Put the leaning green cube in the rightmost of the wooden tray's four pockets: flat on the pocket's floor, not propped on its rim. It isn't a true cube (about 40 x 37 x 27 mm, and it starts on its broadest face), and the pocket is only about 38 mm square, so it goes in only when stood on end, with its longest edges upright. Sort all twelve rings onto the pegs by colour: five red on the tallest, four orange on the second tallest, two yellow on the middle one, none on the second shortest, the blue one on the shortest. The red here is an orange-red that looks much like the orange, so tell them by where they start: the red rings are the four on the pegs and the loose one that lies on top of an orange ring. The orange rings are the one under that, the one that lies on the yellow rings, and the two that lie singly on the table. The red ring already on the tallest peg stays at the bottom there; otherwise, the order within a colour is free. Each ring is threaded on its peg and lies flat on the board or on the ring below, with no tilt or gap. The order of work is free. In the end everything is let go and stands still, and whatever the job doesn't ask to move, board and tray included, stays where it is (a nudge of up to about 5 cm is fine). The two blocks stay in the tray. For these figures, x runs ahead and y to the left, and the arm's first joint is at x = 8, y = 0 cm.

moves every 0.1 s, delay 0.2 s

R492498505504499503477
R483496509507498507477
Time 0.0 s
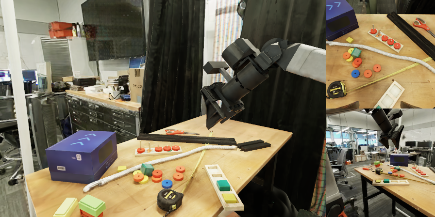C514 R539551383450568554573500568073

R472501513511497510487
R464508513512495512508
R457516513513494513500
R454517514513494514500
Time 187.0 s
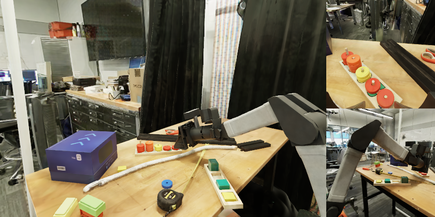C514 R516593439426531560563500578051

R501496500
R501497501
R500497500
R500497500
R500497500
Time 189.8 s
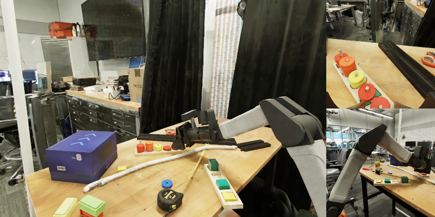C514 R513595444425529559562499579051

R498508503
R498507503
R498503502
hold
R499497500
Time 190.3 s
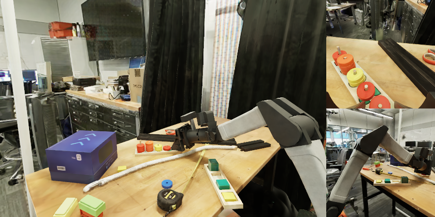C514 R513598445425530559562499579051

hold
hold
hold
R500500499499500500469
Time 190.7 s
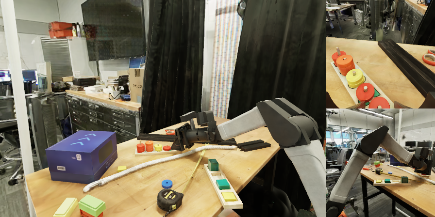C514 R512597445425530559562499579051

R501500500499500500469
R501495499500500500482
R501491499501500501488
R501480497503500502488
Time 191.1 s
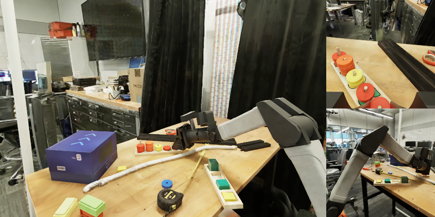C514 R512597445425530559561499579032

R502470496504500503488
R503459495506500503490
R504449494508500504490
R503451494508500504490
R503458494507500504490
R502472496504500503490
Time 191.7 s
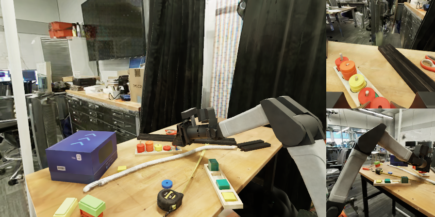C514 R513590445424526560562497579032

R502482497503500502490
R502485497
R501485497
R502485497
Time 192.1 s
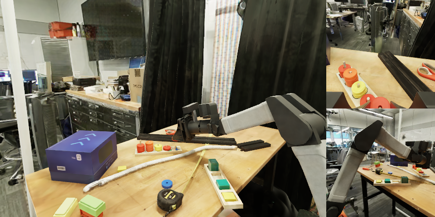C514 R513585444424523561562496579032

R502485497
R501486497
R501489497
R501496498
R500502499
R500506500
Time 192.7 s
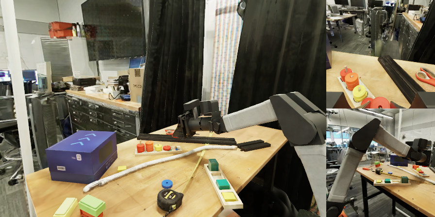C514 R513581444424520561562495579032

R500507500
R500506500
R500506500
R500506500
R500506500
R500505500
R500504500
R500503500
